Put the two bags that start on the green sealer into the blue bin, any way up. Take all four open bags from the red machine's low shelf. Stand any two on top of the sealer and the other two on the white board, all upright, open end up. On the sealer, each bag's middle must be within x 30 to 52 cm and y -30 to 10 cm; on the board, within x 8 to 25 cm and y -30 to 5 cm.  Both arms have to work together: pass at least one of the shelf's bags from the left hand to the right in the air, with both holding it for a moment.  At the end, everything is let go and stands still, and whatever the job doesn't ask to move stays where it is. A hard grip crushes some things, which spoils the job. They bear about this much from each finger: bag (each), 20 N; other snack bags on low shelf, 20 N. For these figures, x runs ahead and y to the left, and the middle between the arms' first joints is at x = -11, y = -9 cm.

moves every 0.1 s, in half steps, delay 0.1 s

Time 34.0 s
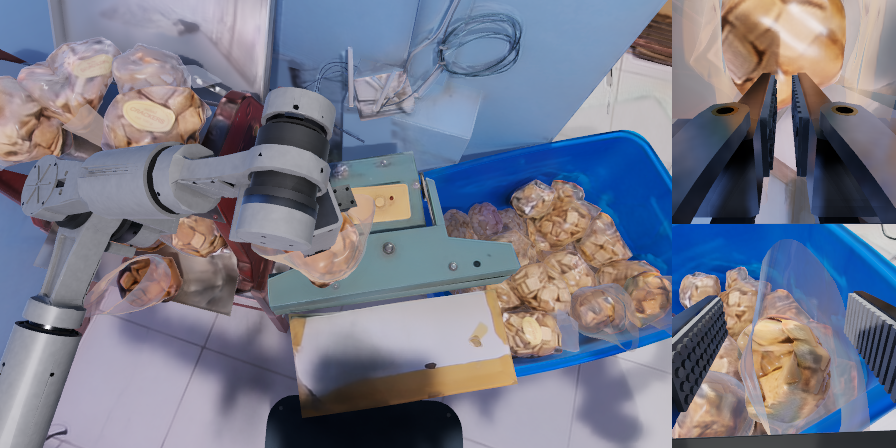C569 R702759309501549587598515490063e648698197 L492647304495599512534513407008e436605300

R465294653517454483500e588468580
R450246662512444474500e607448603
R443252630507448468500e605432608
R453294588504460470500e584432591
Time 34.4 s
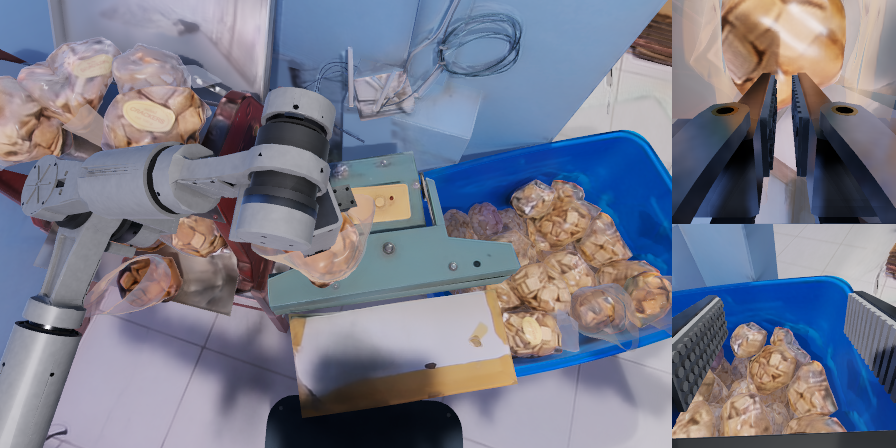C569 R693717337478543587597502524063e662692210 L492647304495599512534513407008e436605300

R470374545499476478500e554450559
R492450517500492491500e519480522
R499490503
hold
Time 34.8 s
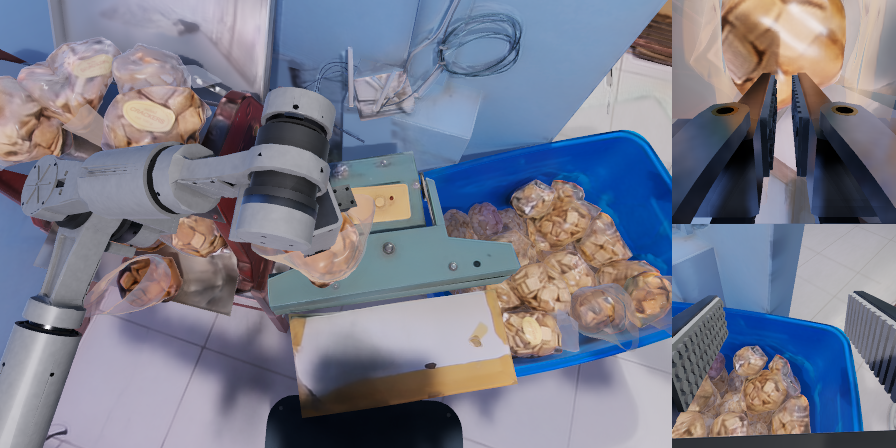C569 R688694345470546584592490538063e673683222 L492647304495599512534513407008e436605300

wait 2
R484500508501498502500e494502507
R432498525502488508500e481506526
R363490546503476516500e464510552
R299474560504464522500e449510575
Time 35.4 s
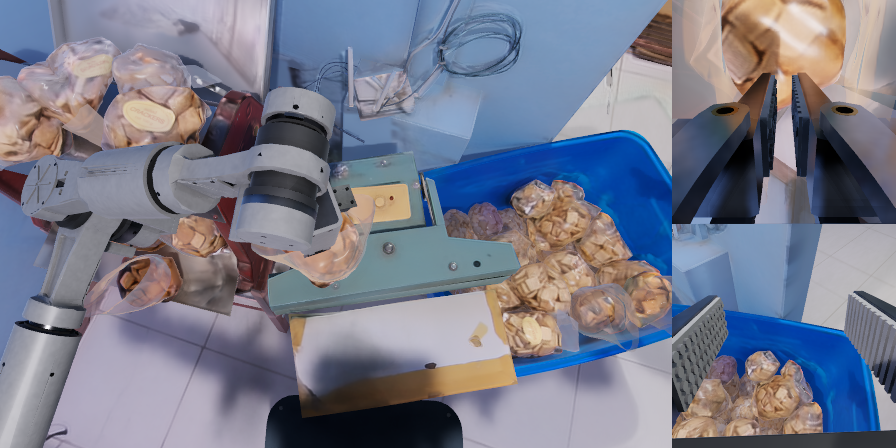C569 R677695349463544582590494544063e669684226 L492647304495599512534513407008e436605300

R246452560505452526500e434504596
R205422548510442526500e419494610
R177394522512434525500e405482619
R169368486512428521500e396466623
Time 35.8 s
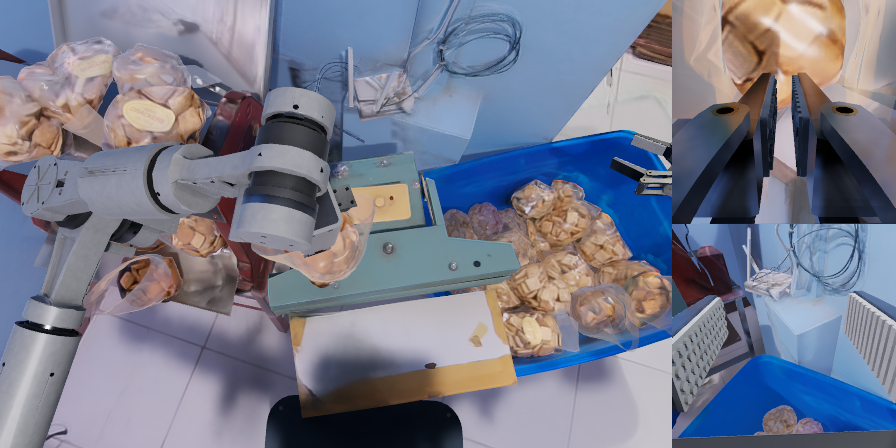C569 R620682359427531561566507575063e655684245 L492647304495599512534513407008e436605300

R313416483510458511500e438476571
R322410459510456508500e435468565
R245374411514432507500e405444590
R238354377520426504500e392428594
